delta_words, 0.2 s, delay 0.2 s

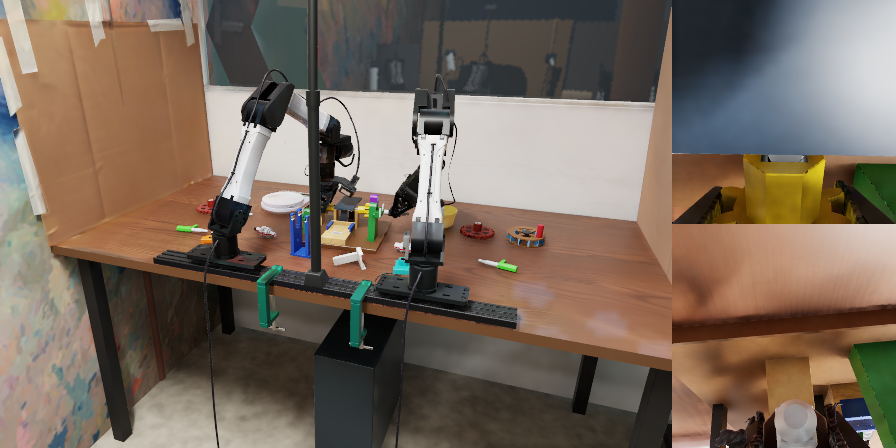R 177 496 1382, -53 83 13, -31 -5 -95, 20. L -35 505 1446, -3 100 0, -28 -1 -96, 44. Camera 575, 0 36 93, 100 0 0

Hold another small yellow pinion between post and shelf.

R left 7 down 3 away 2 tipaway 1 tipleft 2 close 20 L right 0 tipaway 0 close 44
